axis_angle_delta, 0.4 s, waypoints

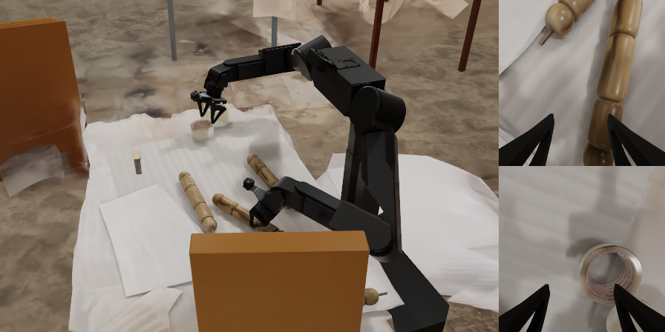R 302 -506 107, 31 10 -95, 35 -94 1, 67. L 330 129 93, 31 -40 -86, -78 -62 1, 57. Camera 823 1425 1239, -28 -78 -56, -94 34 0

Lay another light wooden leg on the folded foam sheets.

right position: 0.0 0.0 0.0; rotation: 0.12 -0.98 -0.15 0.1; gripper: 6.8
left position: -0.7 -8.7 -0.9; rotation: 0.03 -0.01 -1.00 11.4; gripper: 5.8
